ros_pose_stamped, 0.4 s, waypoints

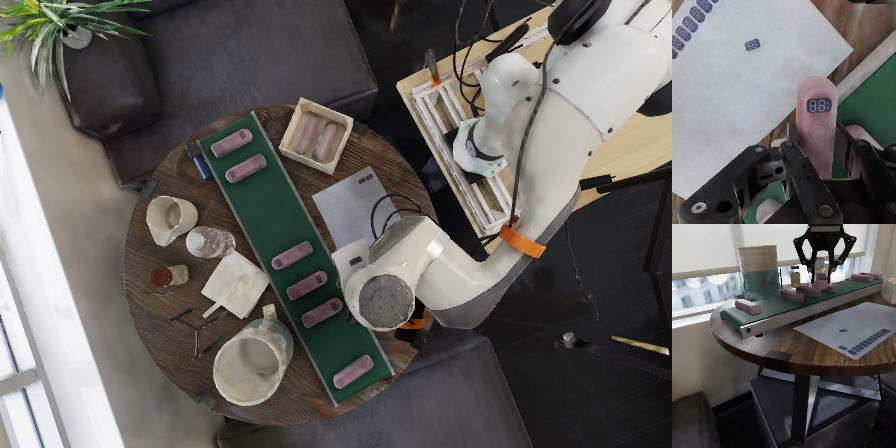R 496 178 112, 4 1 -100, 70 71 3, 30. Camera 510 96 963, -3 -7 -100, -89 45 0
pose: {position: {x: 0.4962, y: 0.1778, z: 0.1118}, orientation: {x: 0.380, y: 0.925, z: 0.010, w: 0.017}}
gripper: {position: 0.0299}

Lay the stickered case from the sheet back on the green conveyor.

pose: {position: {x: 0.5838, y: 0.2582, z: 0.1070}, orientation: {x: 0.027, y: 1.000, z: -0.002, w: 0.002}}
gripper: {position: 0.0004}
